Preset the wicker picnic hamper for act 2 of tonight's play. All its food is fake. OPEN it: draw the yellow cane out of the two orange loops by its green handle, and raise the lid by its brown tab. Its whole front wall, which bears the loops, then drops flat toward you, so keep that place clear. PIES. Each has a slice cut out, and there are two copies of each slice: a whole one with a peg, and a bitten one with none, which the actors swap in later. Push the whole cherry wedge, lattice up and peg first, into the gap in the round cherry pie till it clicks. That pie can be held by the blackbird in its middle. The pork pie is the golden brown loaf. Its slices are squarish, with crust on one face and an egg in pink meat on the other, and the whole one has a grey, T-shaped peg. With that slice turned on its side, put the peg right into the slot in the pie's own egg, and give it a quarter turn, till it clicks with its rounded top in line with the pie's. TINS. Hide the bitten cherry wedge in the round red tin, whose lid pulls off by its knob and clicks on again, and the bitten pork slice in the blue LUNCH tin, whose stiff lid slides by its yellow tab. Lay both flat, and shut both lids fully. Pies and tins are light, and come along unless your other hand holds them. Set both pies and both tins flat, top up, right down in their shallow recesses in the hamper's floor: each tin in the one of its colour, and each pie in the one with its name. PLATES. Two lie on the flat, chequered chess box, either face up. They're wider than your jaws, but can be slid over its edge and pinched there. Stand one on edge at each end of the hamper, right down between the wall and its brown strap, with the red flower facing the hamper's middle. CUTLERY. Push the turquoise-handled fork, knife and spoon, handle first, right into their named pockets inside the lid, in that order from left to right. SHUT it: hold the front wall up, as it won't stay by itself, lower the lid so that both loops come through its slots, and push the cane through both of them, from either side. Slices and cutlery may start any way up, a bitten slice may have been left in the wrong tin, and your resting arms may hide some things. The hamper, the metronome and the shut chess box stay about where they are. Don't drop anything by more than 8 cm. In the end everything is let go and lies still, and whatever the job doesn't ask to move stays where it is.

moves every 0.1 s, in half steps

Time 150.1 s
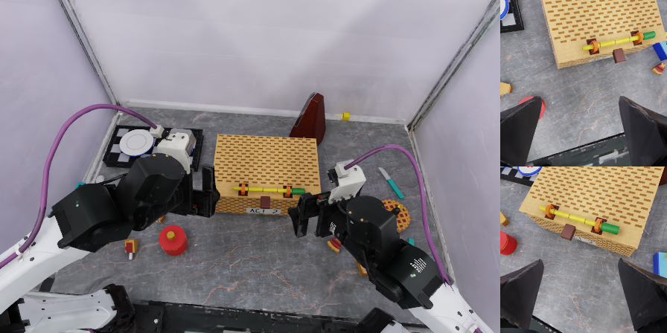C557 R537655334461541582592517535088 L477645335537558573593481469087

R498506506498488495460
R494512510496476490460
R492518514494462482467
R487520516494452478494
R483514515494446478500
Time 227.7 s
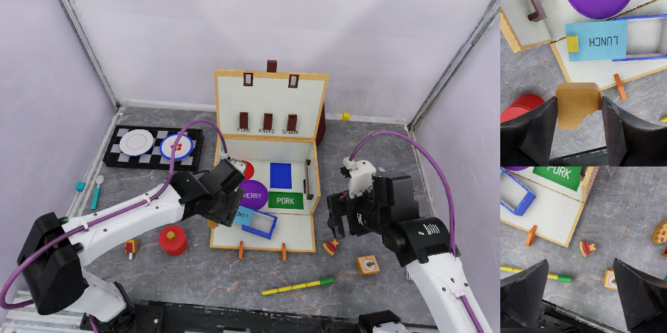C557 R562672333477576561594502534077 L488692343519588543591500459048

R522492489493516497500 L573500528508488492490
R513502490492512499500 L574500526508488492490
R509502493494508500500 L587502530509490495490
R508500497496508498500 L594510528507490494490
R507498499498506499500 L587512525506490496490
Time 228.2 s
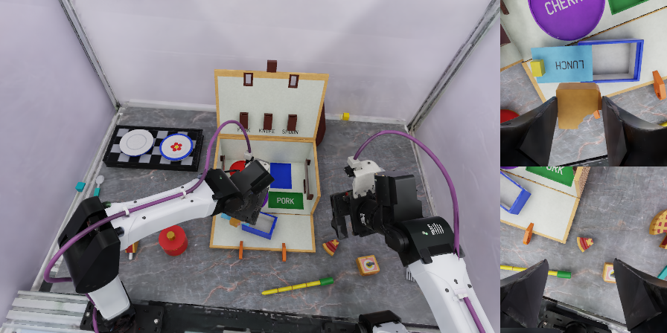C557 R564672332480577560595501530077 L502695345519588543592500460048

R504498500 L570506525507490494490
L560502523507490494490
L548500520507490494490
L544500520506492496490
L532500516506492496490
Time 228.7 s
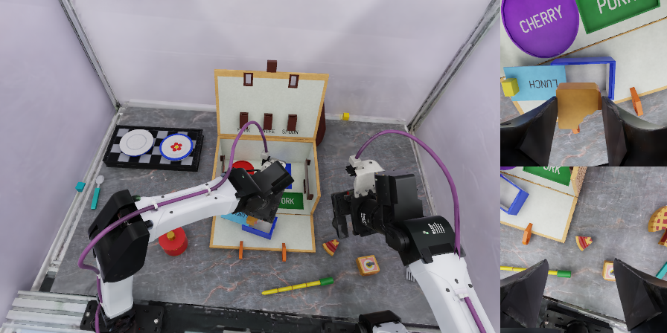C557 R564671332481578560596501528077 L512697347520588544592499461048

L522504514505492498490
L515506511505492498490
L514510512505494498490
L514508512505494498490
L516508513506494496490
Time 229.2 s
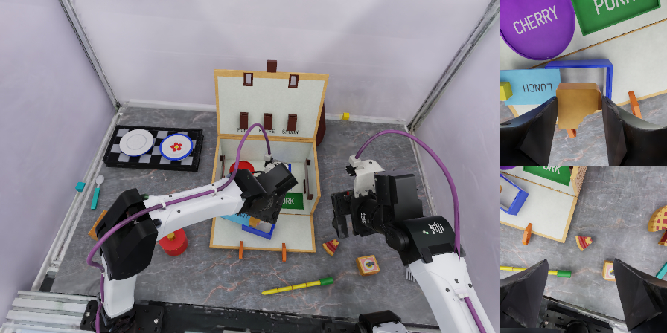C557 R564672332481578560596501528077 L514700348518588543592500461048

L514510512508494497490
L514510514509494495490
L510508513508494497490
L506508511505494498490
L503510508504494500490
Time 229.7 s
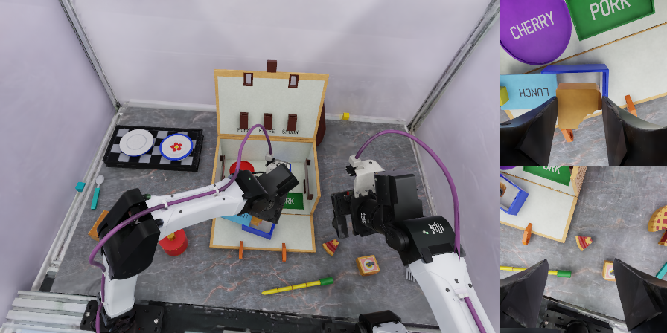C557 R564672332481578560596501528077 L515700348520587544592499461048

L501510507504494500490
L501510507504494500490
L501510507504494500490
L500510504503494499490
L499510502
L498508499
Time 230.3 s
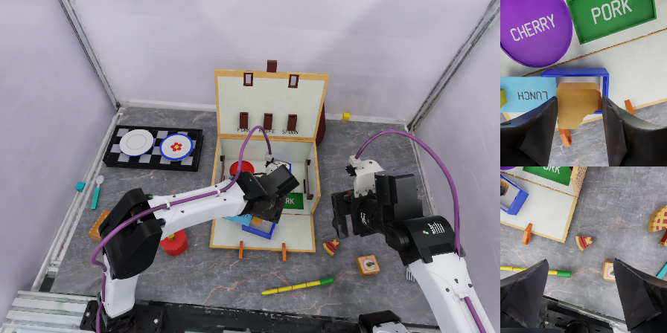C557 R564671332481578560596501528077 L516701349519587546593499464048

hold
hold
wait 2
L500504500
L500510500
L500522500
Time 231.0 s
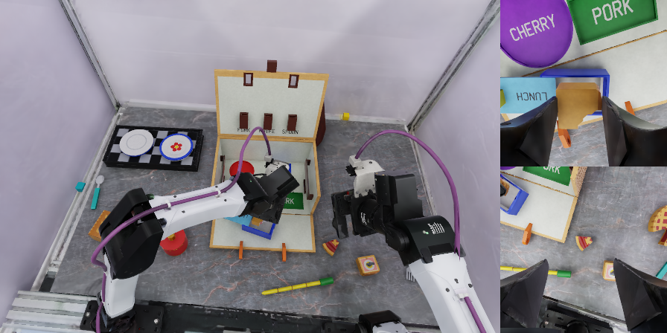C557 R564671332481578560596501528077 L516702349519586547593499464048

L500532500
L502526501
L504522502
L506516502
L504516502
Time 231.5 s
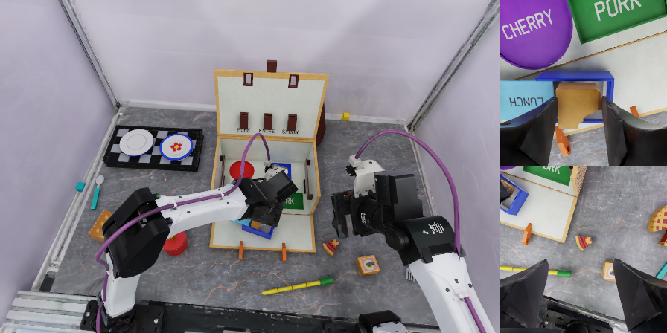C557 R564671332481578560596501528077 L515707349518587546593499464048

L502518501
L502518501
L504518502
L504514502
L505508504
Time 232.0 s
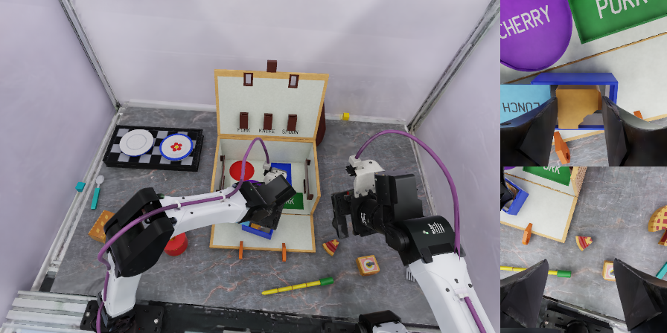C557 R564671332481578560596501528077 L515711349518587546593499464048

L504502502
hold
hold
hold
hold
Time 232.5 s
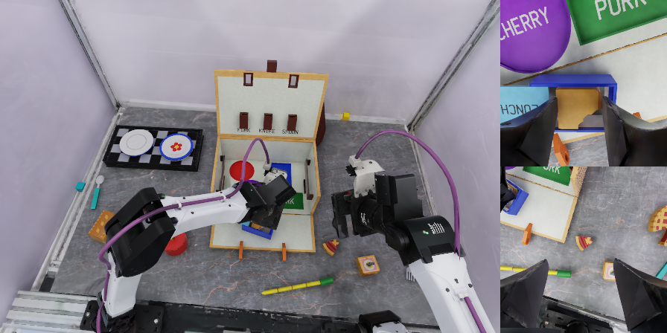C557 R564671332481578560596501528077 L515711349519587546593499464048

L500500500500502500514
L500500500500502500505
L500500500500502500505
hold
hold
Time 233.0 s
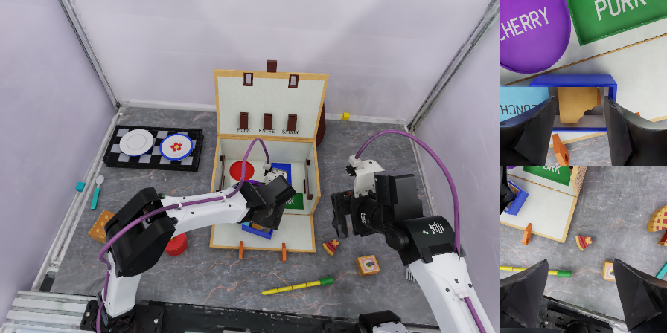C557 R564671332481578560596501528077 L515711349519586547593499464053

hold
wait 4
L500500500500500500488
L498500499499500502488
L498480499499500502492
L500458500
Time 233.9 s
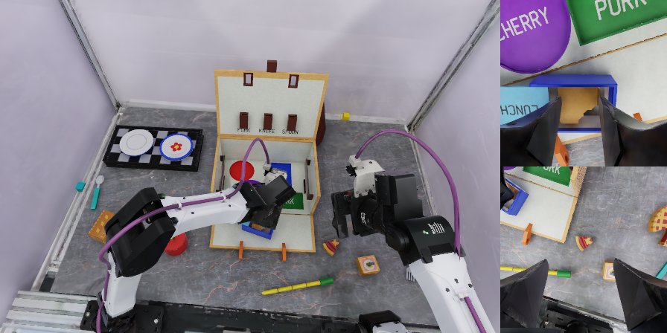C557 R564671332481578560596501528077 L515711349518587546593499464042

L500440500
L503420503
L503430503
L500444500
L496458498
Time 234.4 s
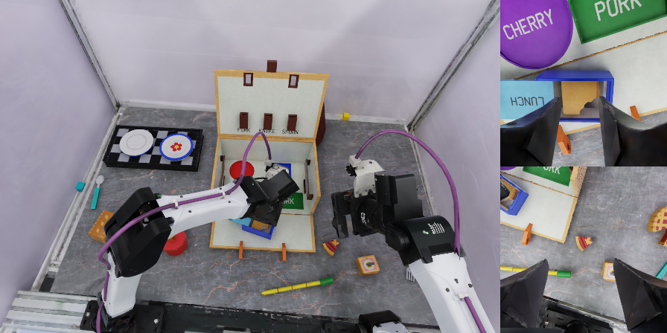C557 R564671332481578560596501528077 L515706349517588545593501464042

L500460500
L504458502504500495500
L505458504505500493500
L507460505505500493500
L507468505504500495500
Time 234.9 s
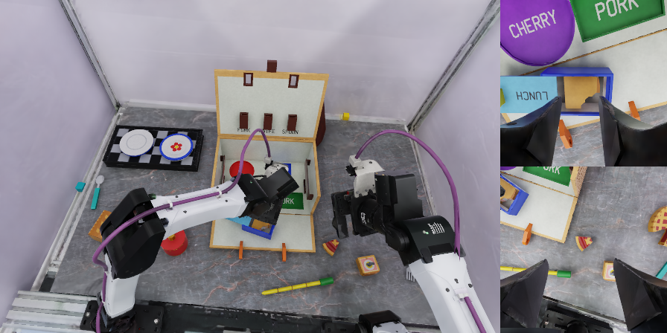C557 R564671332481578560596501528077 L515702349518587546593500464042

L504484502
hold
L494510498
L496510498
L498510499
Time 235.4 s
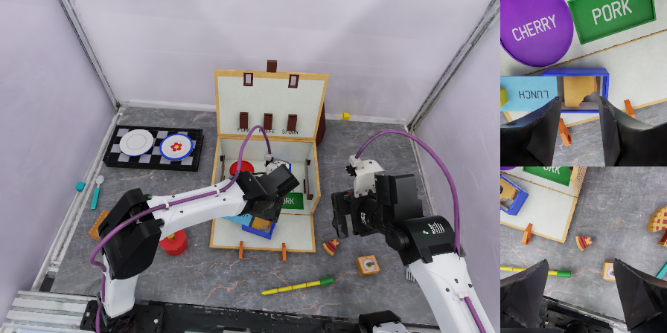C557 R564671332481578560596501528077 L516700349519586547593499464042

L498510499
L498510499
L498508499
L498508499
L498508499
L497508501
R471508497503494503510 L490496504510500498500
R441514495507486505510 L483484510520500493500
R435516495507486505508 L481478509522500489500
R427518494508484508500 L489452517529500482500
R426516500511488511500 L497436527537500474500
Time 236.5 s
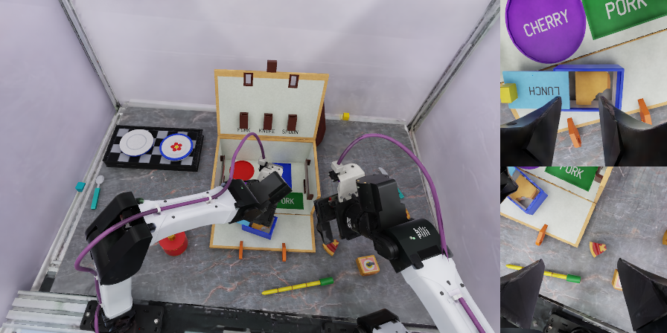C557 R554673331473575560592502538086 L511701348519583553593502463042

R418518500514486512500 L493438527539498475500
R411522500514480512500 L487446525540498477500
R411522500514478512500 L486452522538498477500
R414522503514476512500 L485456522537498479500
R412526504514472514500 L481456520537500479500
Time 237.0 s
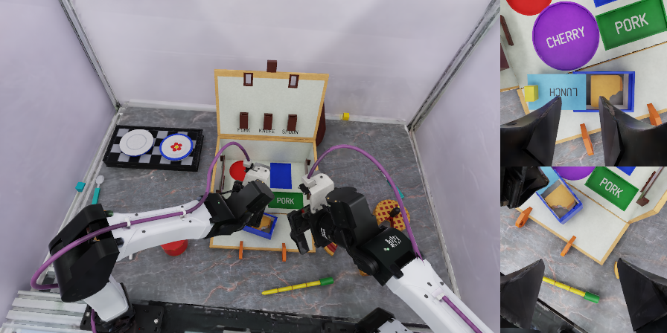C557 R539677330460570559585504553086 L505697349525571566593501464042

R409534506514468514500 L481454520540500477500
R422530505512470514500 L485458520535500478500
R423530507514462514500 L481460520538498477500
R424530512516456513500 L477462523540498476500
R428538516518448514500 L470468520540496476500
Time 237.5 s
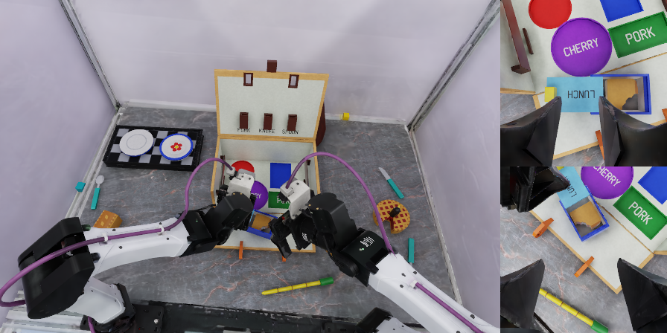C557 R525686332444563554572505569086 L497696350530555578593502463042

R434546518518444514500 L470466520540496476500
R453544524520442515500 L475462524541496474500
R467540532522442515500 L477464523541498474500
R487540538522446515500 L476472521536498476500
R495538533519450512500 L477474519533498479500
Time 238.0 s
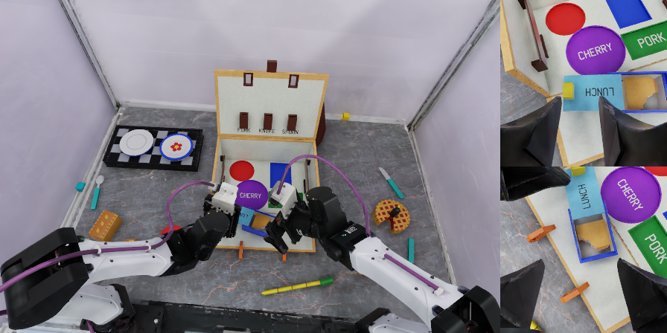C557 R520697339428557540551504586086 L490698349534539586593503462042

R498526521515460511500 L485470520526498480500
R499520513511466509500 L489472521523498481500
R498514510510472508500 L492478520518496484500
R502516510508476508500 L489488517516496487500
R500510506506482507500 L492494514510498491500
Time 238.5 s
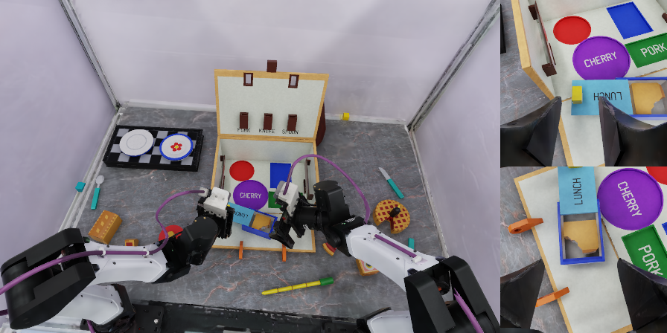C557 R522703343422554532539502592086 L487698350535529589593502463042

R494506504506484507500 L494502515508498492500
R491504501504488506500 L498504516505498493500
R491510501502490505500 L498508516504498495500
R494510500500492504500 L498510514
R490510498500492504500 L498508514502500494500
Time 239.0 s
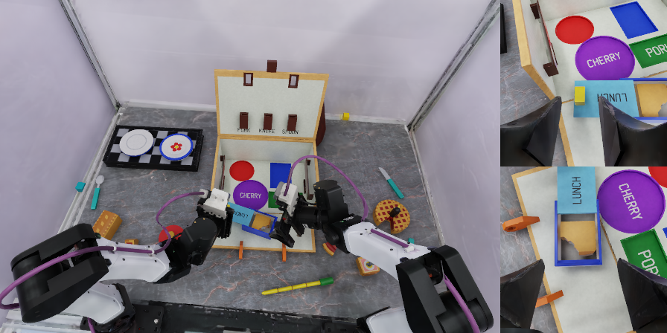C557 R522705344420552530535500594086 L487700351534528590593502464042

R489510495500492504500 L499508513502500494500
R488510493500492504500 L502506512502500494500
R489508491499494502500 L502502510502502494500
R492506488499494502500 L503500508502502494500
R495506487497494501500 L501496507503502493500
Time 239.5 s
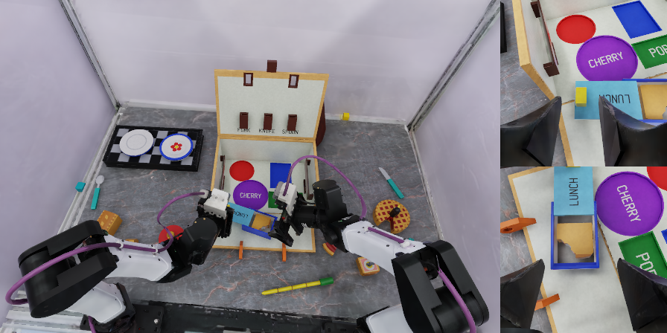C557 R521706346420552530535499594086 L487701352534527590593502464042

R495506487497494501500 L501498507502502494500
R495506487497494503500 L500500506
R495506487497494503500 L500500506
R495506487497494503500 L500500504
R496506488 L504498502
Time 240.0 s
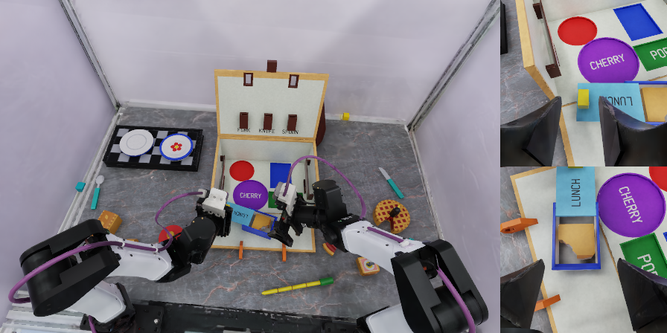C557 R521706345419551529534500594086 L486701353534526590593501465042

R498506488 L504498502
R499504491
R500502496
hold
hold
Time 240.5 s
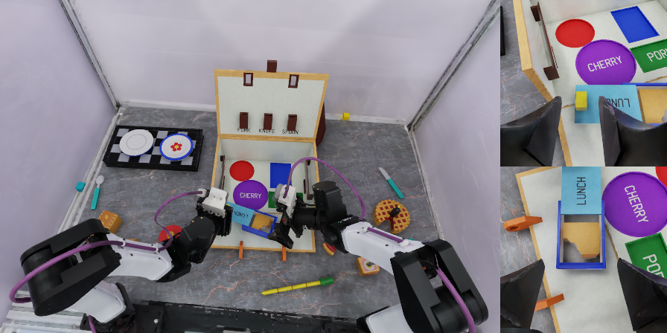C557 R521707344418551527532501595086 L487701353535526590593500464042

hold
R497504503 L501504503
R493508506503502499500 L503508503
R489520506 L503514508
R487530505 L506514511
R491526507 L507508509
R496524509 L509504510
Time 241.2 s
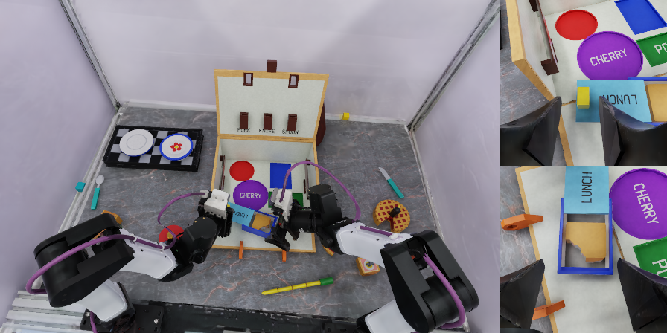C557 R518711343418551525530501595086 L487705354534528590593502464042

R496516514503506499500 L509500510502500494500
R495516511501506498500 L509500510
R496520509499506497500 L507502509
R499514508499506497500 L510496508
R499514508499506497500 L510496508
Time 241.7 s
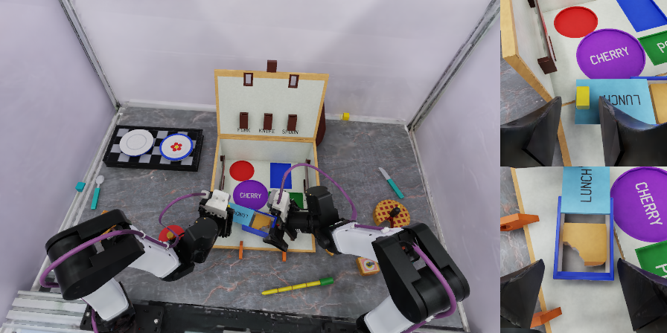C557 R517714344418551525530500596086 L487708355534528590593502464042

R499516508498508499500 L509498510
R497516507498508499500 L509500510
R500512506498508499500 L507500509
R501506507499506497500 L507498505
R501500507501506498500 L507496503
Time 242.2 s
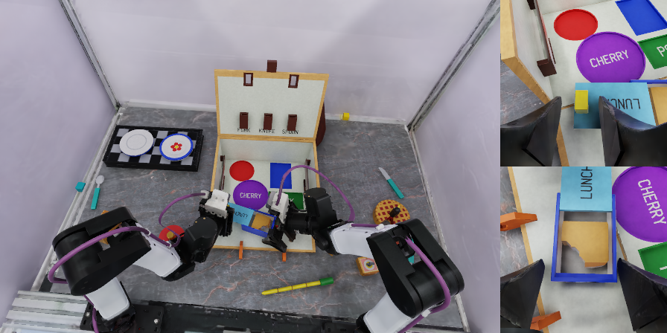C557 R517716344418551526530500595086 L487708356534526590593500464042

R501502507499506497500 L507498503
R503502508499506497500 L506498502
R502500505498506499500 L506498502
R502500505 L506498502
L506498502
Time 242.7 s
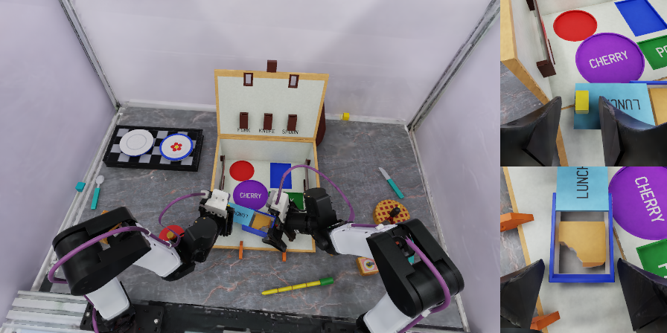C557 R517716345419551527532501595086 L487708356535526590593500464042

L506500502
L504500502
hold
hold
hold
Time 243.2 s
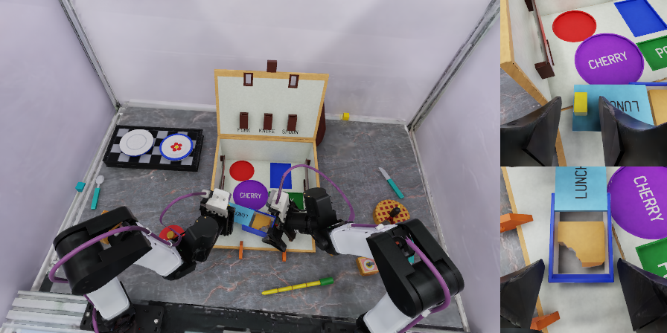C557 R517716345419551528533501594086 L488708356535526590593500464042

R500500500502500501460 L500500500500500500460
R500500500502500501460 L500500500500500500460
R500500500500500500460 L500500500500500500472
R500500500500500500460 L498500499500500500488
R500500500500500500460 L498500499500500500488
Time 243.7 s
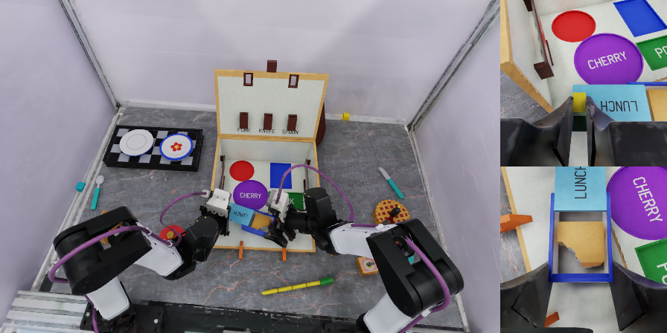C557 R517716345419551528533501594062 L488708356535526590593500464013

R500500500500500500460 L500500500500500500488
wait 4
L514500493
L530502486
L547502481499498502490
L559502477
L544504482
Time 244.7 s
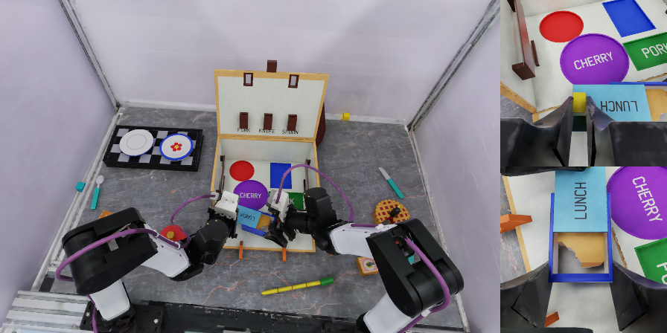C557 R517716345419551528533501594062 L495708354535526590593500463013

L535504484
L530502484
L535502484
L532502485500498500490
L527502487
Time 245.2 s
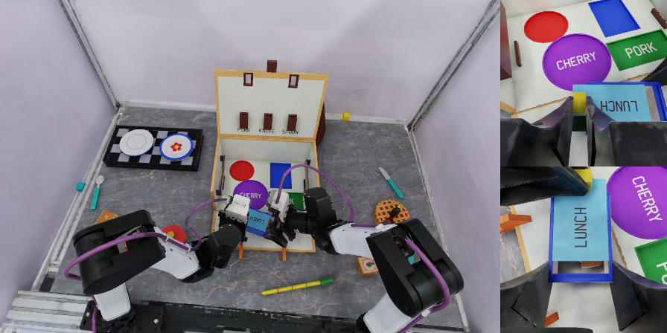C557 R517716345419551528533501594062 L501708352535527590593501463013

L522502489
L519502491
L520502489
L522502489
L519502491
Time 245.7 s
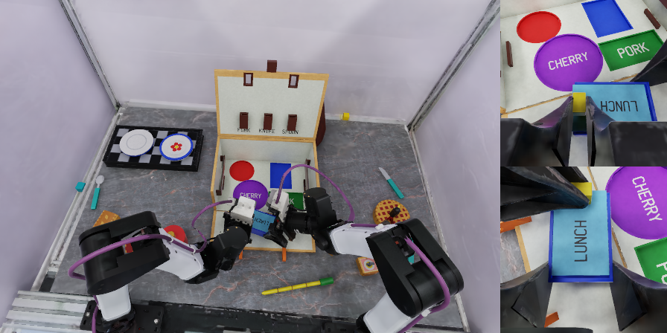C557 R517716345419551528533501594062 L504708351535526590593501463013

L514502493
L509502495
L509502495
L509502495
L509502495
L509502495
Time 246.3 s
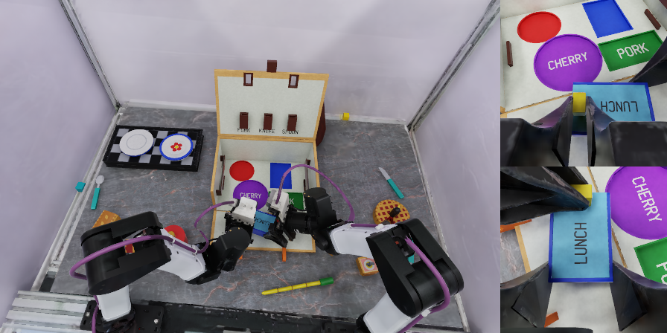C557 R517716345419551528533500594062 L504708350534526591594502465014

L509502495
L509502495
L506502496
L506502496
L506502496
L506502496
L506502496
L506502496
L506502496
L506502496
L506502496
L506502496499504497516
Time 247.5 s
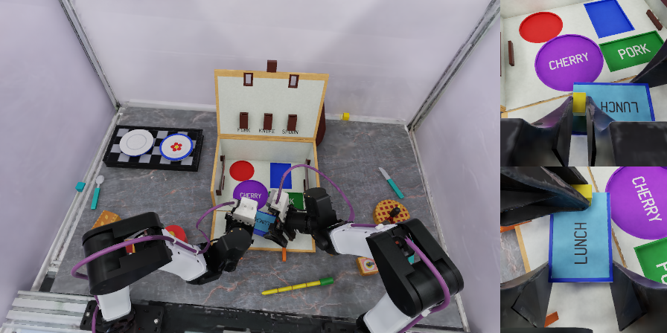C557 R517716345419551528533500594062 L504708350532526591594502466014

L506502496499504497516
L506502496498504499515
L493502501
L487484495
L484464487501498503500
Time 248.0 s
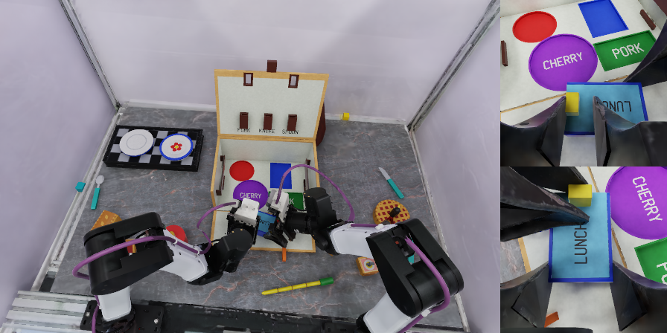C557 R517716345419551528533500594062 L506708350534526590593501464028

L478448480500496504500
L475430477503494503500
L478438485504492500500
R503502503 L481456494505492498500
R503502503 L479478504504490500500
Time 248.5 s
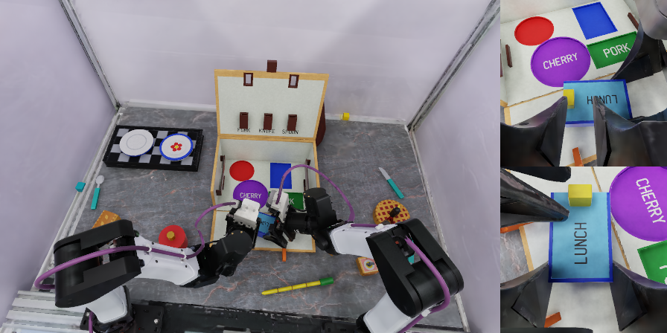C557 R517716344418551527532501595062 L506700345537528589592501461029

R503502503 L476486512506488502500
R503500503 L478484512506488500500
L478482512506488500500
L479482513506490500500
L480484511506492500500
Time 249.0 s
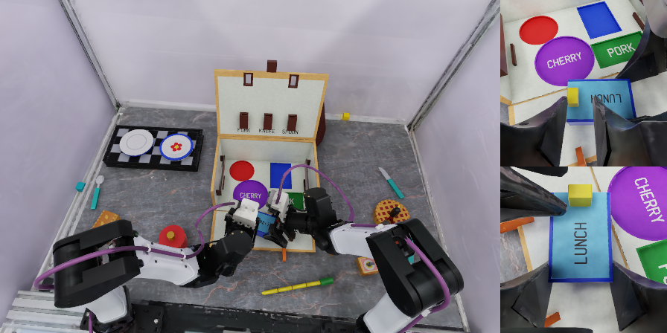C557 R517716345418551527532501595062 L505700345535528590593502463029

L485486509504494500500
L490494504
L492502503
L495504502
L496506500
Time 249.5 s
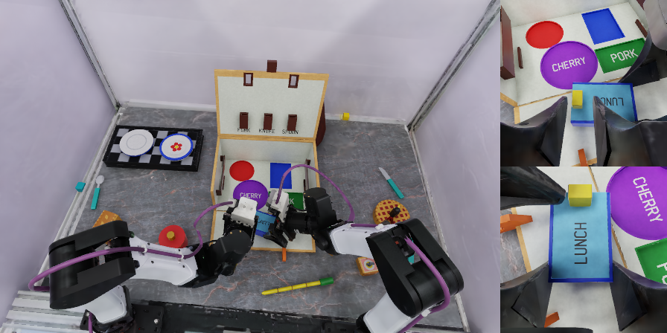C557 R517716345419551528533501594062 L504698346533526591594502465029

L497504501
hold
hold
hold
hold
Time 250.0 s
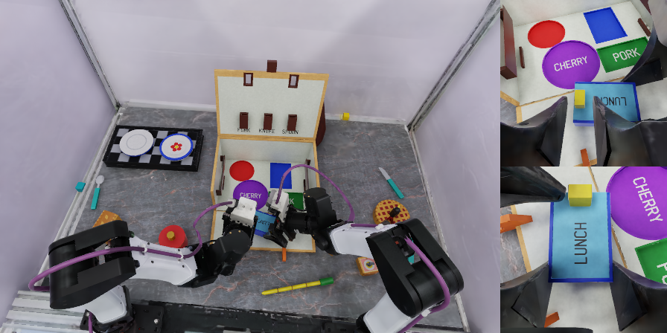C557 R517716345419551528533501594062 L503699346533526591594503466029

hold
hold
hold
R501494498 L477500497491502505500
R502486494496500498490 L455498494484504513500
R494460493494500498490 L427492487473506517500
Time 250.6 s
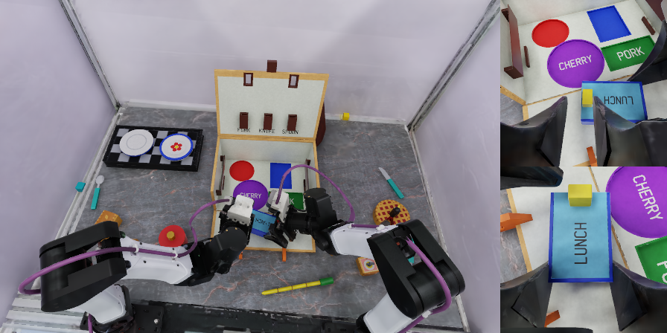C557 R518716344419552528534501594062 L500697347532528590594503465029

R485436494493500497490 L417492476467508523500
R457420504500498500490 L419502471462510523500
R432414517505498504490 L423514466461510525500
R428428522507498505490 L435522469465510522500
R423452518505498504490 L434508471464510518500
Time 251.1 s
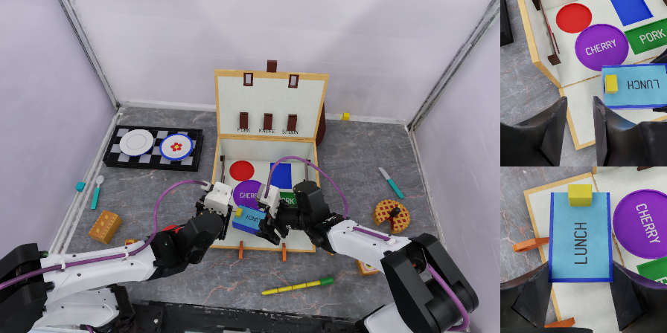C557 R510706343419553526532501595062 L485691345532544584592505462029

R420466521507496505490 L433488472464510513500
R435476521505498504490 L451484477472508510500
R442494519504498506490 L459466483476508505500
R451500523504498506490 L463470485478508506500
R455494525508498508490 L463474489482506508500
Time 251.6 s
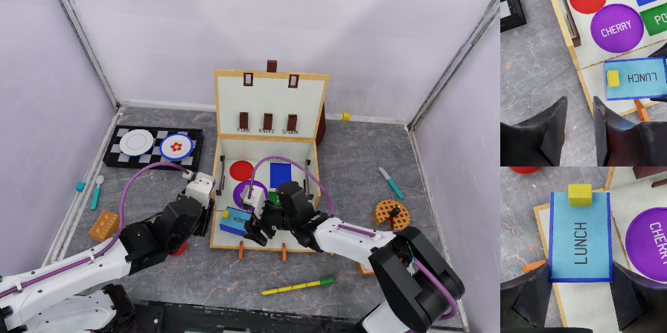C557 R501707342420555523530503595062 L474687344531555578592503461029

R459494526508498508490 L467468491485506505500
R465490527511498509490 L476470490488508504500
R469490528511498509490 L477472493488506504500
R471486527511498509490 L485476494490506502500
R473488523510498508490 L490478494492506503500
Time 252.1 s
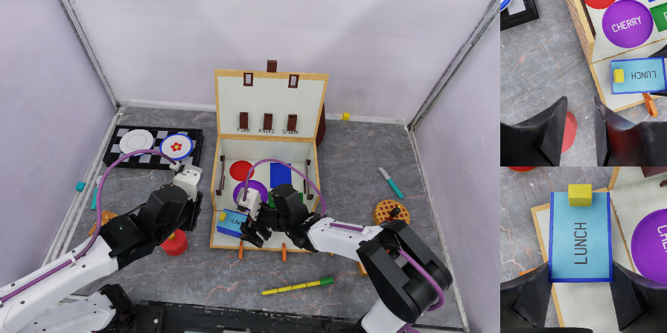C557 R499711342420555523530503595062 L468683344530559575592502461029

R476486522510498508490 L492480492493506501500
R476490521510498508490 L489476495493504501500
R479492519508498508490 L490472498496504500500
R479492519508498508490 L491472496496504500500
R480490516506498507490 L492476494493506501500
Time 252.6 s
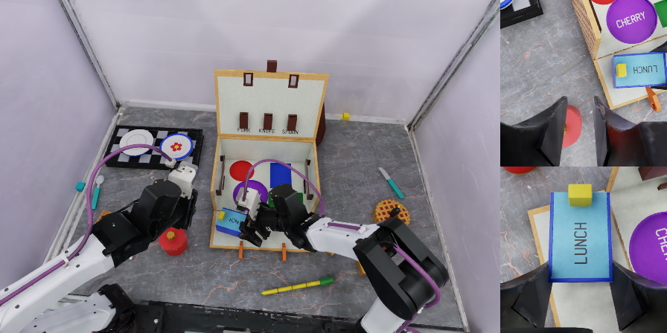C557 R499711343420554524530502595062 L465681343530562573592502461029

R480488516506498507490 L492478494493506501500
R483488515506498507490 L498480495496504500500
R483488515506498507490 L502484494
R484488513506498507490 L506486496
R485486511504498506490 L506484496
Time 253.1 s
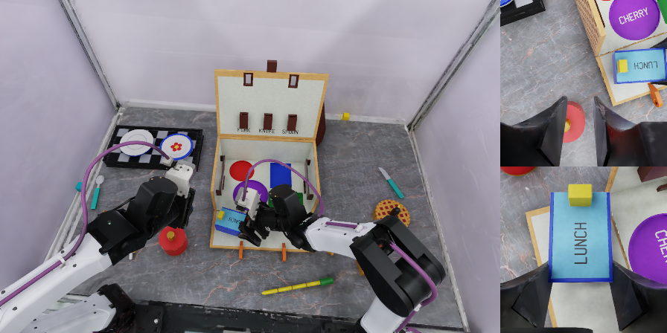C557 R498712344419553525530501595062 L464681343529563571592502461029

R487484510505498504490 L508484497
R491486507 L507486499
R495492502 L505490498
L503498499
hold
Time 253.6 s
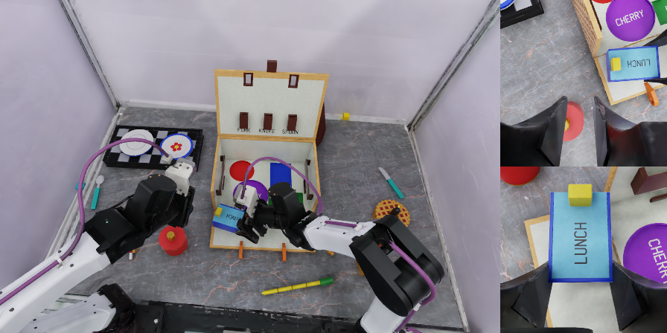C557 R496710345418551526530499595062 L464678343531563571592501460029

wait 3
R501508498
R502514501
R504522502497498497490
R504526502
R504524502
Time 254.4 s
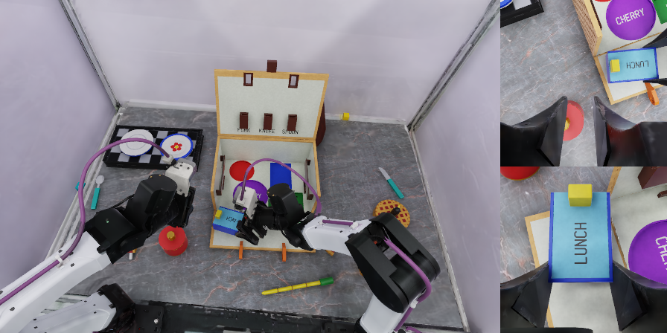C557 R496713345418553524529502596062 L464679343531564571591501460029

R503516503
R502514505
R502516505
R505520504
R506518502
